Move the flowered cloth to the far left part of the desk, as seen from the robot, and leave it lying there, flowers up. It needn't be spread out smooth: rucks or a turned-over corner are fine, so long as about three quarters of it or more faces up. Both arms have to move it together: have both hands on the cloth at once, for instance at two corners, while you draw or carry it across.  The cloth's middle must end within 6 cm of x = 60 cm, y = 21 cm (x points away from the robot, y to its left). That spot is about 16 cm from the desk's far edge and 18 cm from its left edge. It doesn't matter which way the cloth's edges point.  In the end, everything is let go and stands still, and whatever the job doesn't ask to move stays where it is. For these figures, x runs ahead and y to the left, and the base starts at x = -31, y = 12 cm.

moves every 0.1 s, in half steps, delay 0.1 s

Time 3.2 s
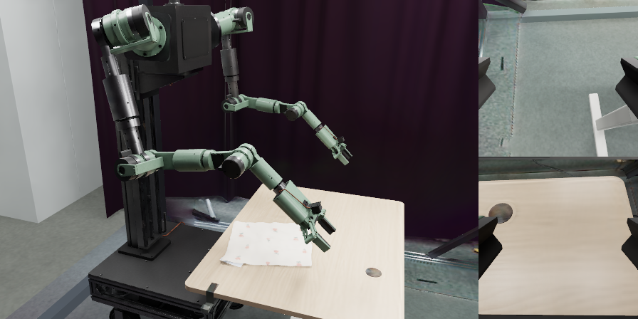C520 R562651500569568475463504407077e431607545 L628668702567568471460500408077e501609761 E500554

B518508500
B518508500
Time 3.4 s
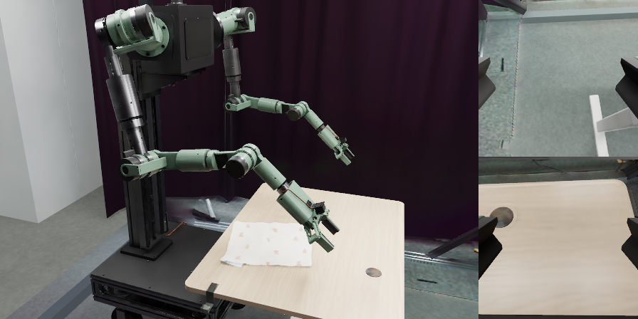C520 R565651500569568475463504407077e433607544 L630668702567568471460500408077e503609761 E500554

B518508500
B518508500
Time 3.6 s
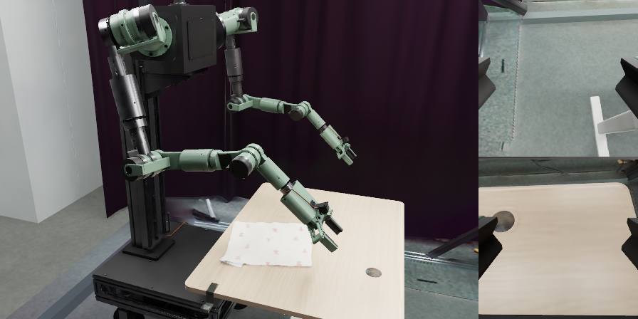C520 R567651500569568475463504407077e436607544 L632668702567568471460500408077e506609760 E500554

B518507500
B519507500
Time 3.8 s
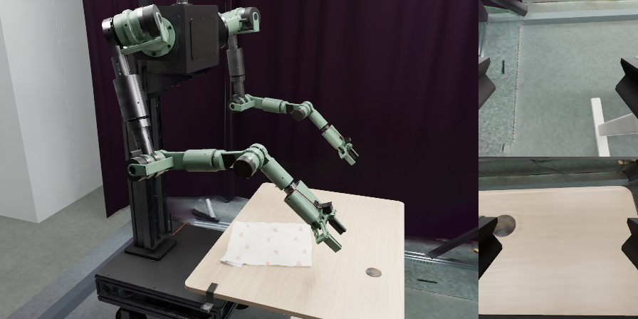C520 R570651500569568475463504407077e438607544 L635668702567568471460500408077e508609760 E500554

B519507500
B519508500
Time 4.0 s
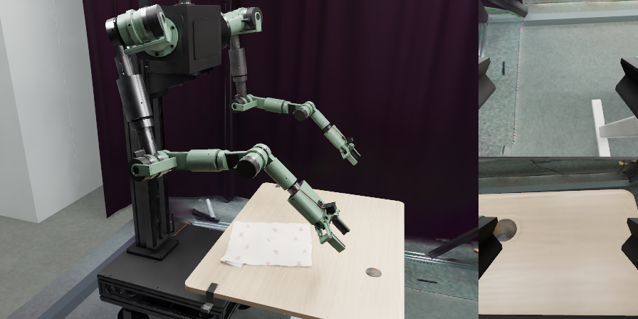C520 R572651500569568475463504407077e441607544 L637668702567568471460500408077e511609760 E500554

B518508500
B518508500
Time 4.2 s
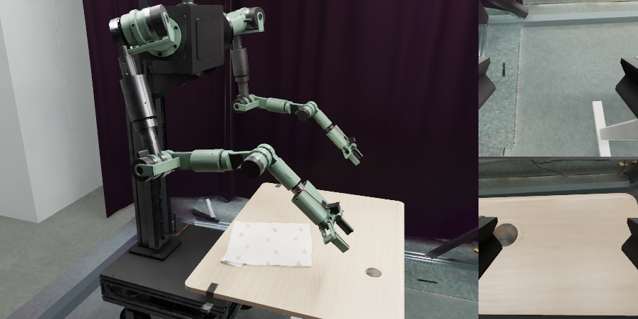C520 R575651500569568475463504407077e443607544 L640668701567568471460500408077e513609760 E500554

B518508500
B518507500
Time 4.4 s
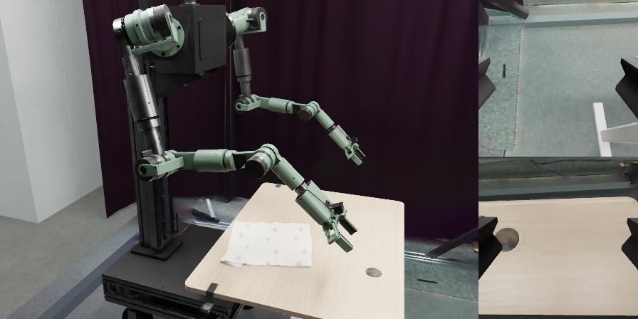C520 R577651500569568475463504407077e446607544 L642668701567568471460500408077e516609760 E500554

B518507500
B518507500
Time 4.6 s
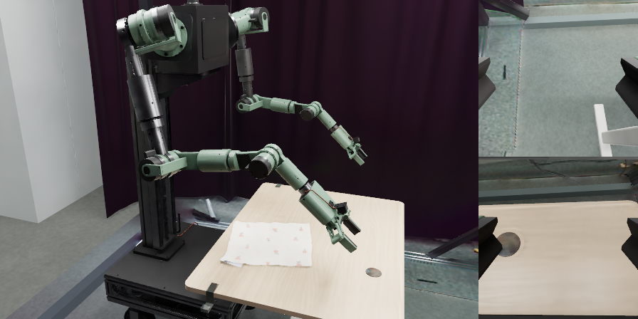C520 R580651500569568475463504407077e448607544 L645668701567568471460500408077e518609760 E500554

B518508500
B518508500
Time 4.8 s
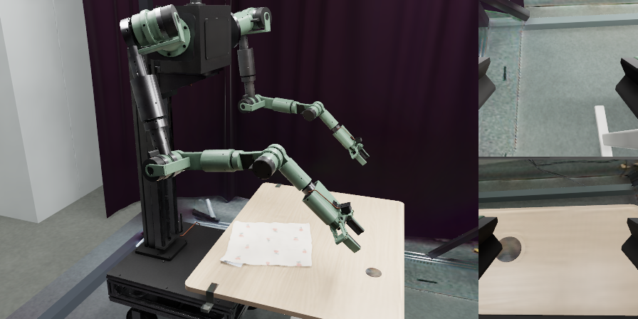C520 R582651499569568475463504407077e451607544 L647668701567568471460500408077e520609760 E500554

B518508500
B518508500
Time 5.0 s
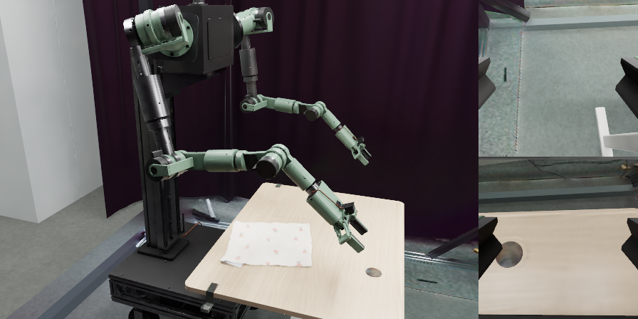C520 R585651499569568475463504407077e453607544 L650668701567568471460500408077e523609760 E500554

B518507500
B518507500
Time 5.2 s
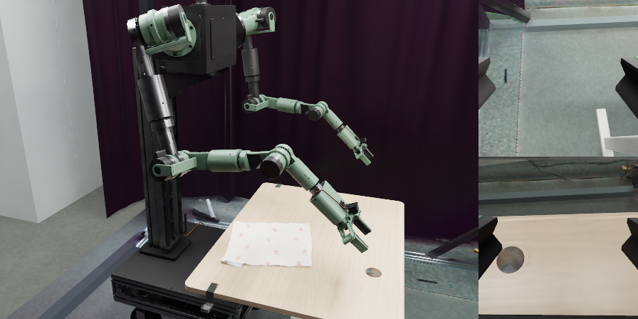C520 R587651499569568475463504407077e456607544 L652668701567568471460500408077e525609760 E500554

B518507500
B518507500
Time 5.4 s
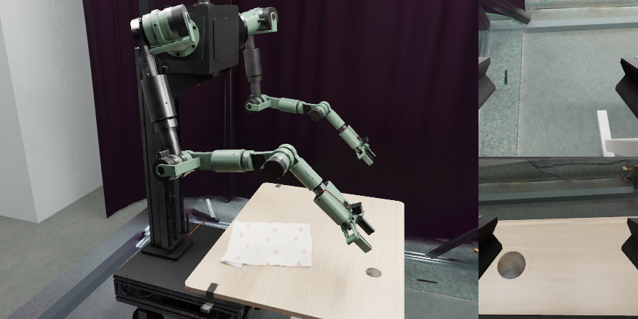C520 R589651499569568475463504407077e458607543 L655668701567568471460500408077e528609760 E500554

B518508500
B518508500
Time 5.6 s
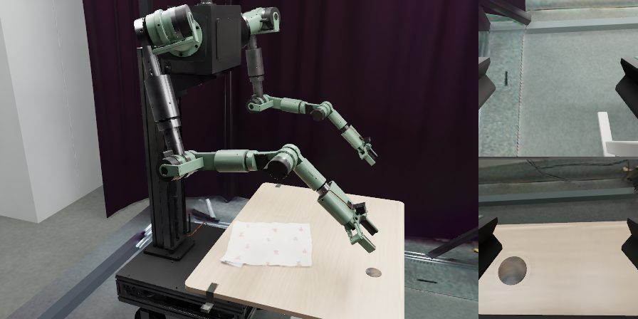C520 R592651499569568475463504407077e460607543 L657668701567568471460500408077e530609759 E500554

B518508500
B518508501
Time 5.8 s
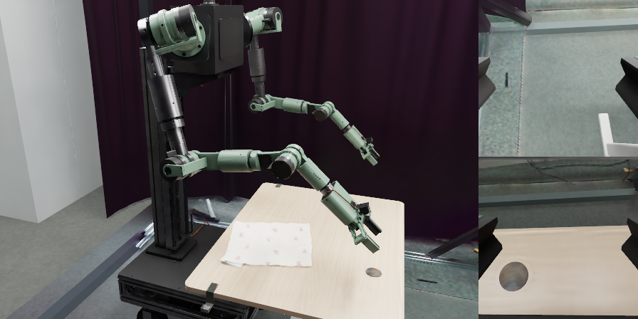C520 R594651499569568475463504407077e463607543 L659668701567568471460500408077e533609759 E500554

B518507500
B519507500
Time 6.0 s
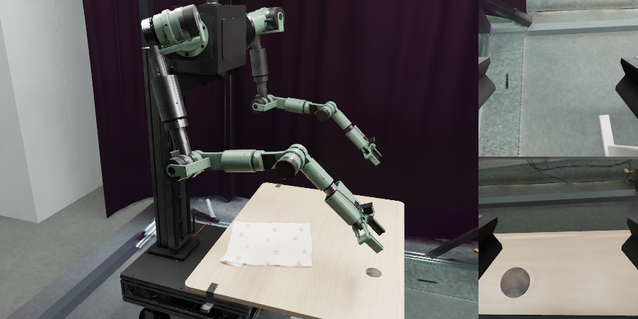C520 R597651499569568475463504407077e465607543 L662668701567568471460500408077e535609759 E500554

B519507500
B519508500
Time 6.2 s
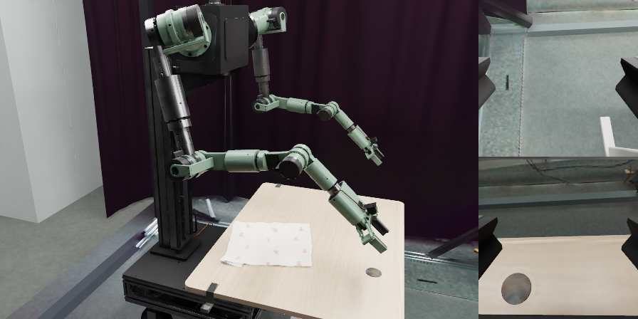C520 R599651499569568475463504407077e468607543 L664668701567568471460500408077e538609759 E500554

B518508500
B518508500
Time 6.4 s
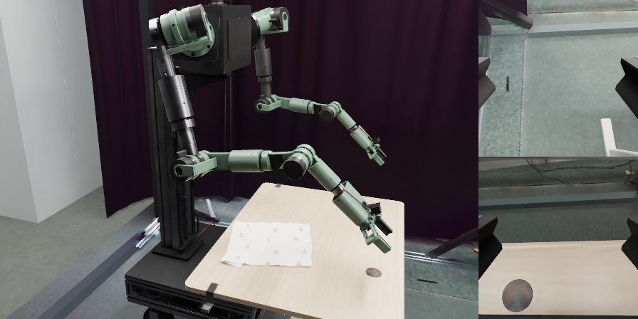C520 R602651499569568475463504407077e470607543 L667668700567568471460500408077e540609759 E500554

B518508500
B518507500
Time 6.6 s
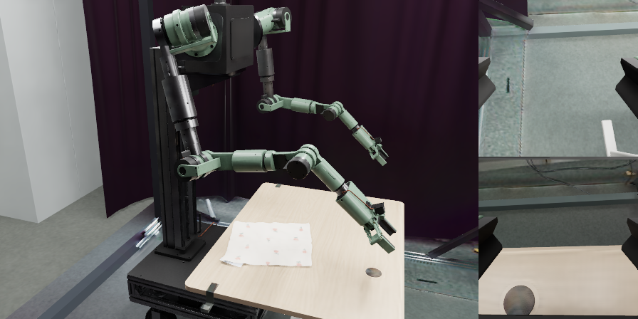C520 R604651499569568475463504407077e473607543 L669668700567568471460500408077e543609759 E500554

B518507500
B518507500
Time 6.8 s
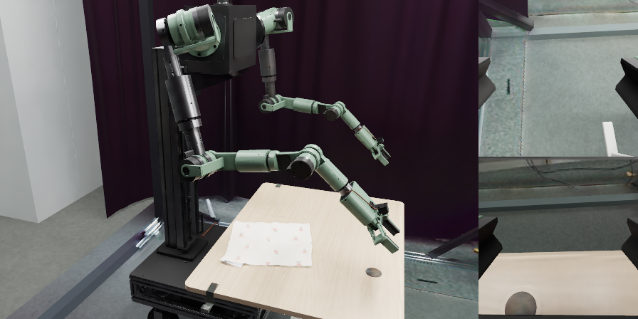C520 R607651498569568475463504407077e475607543 L672668700567568471460500408077e545609759 E500554

B518508500
B518508500
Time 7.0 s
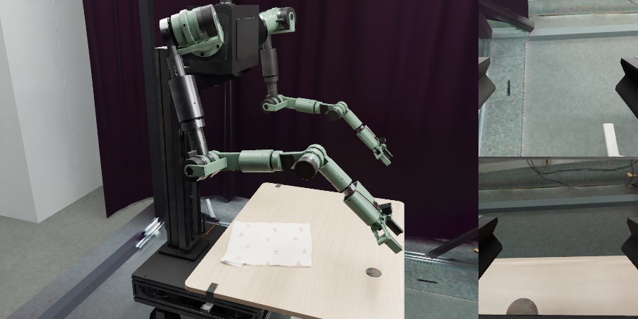C520 R609651498569568475463504407077e478607542 L674668700567568471460500408077e547609759 E500554

B518508500
B514506500
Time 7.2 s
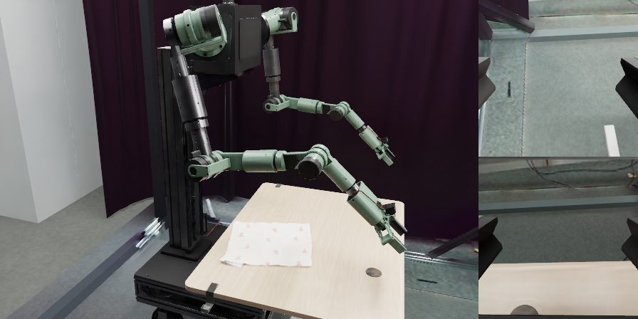C520 R612651498569568475463504407077e480607542 L677668700567568471460500408077e550609759 E500554

B509504500
B505503500
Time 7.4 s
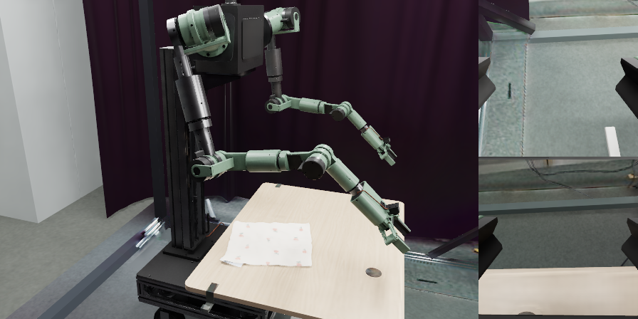C520 R614651498569568475463504407077e482607542 L679668700567568471460500408077e552609759 E500554

hold
hold
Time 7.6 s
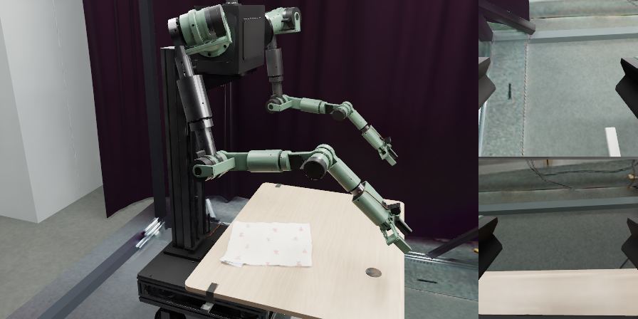C520 R614651498569568475463504407077e483607542 L679668700567568471460500408077e553609758 E500554

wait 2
R489500505 L485498485500504500500
R480500508501498502500 L471496471501510502500
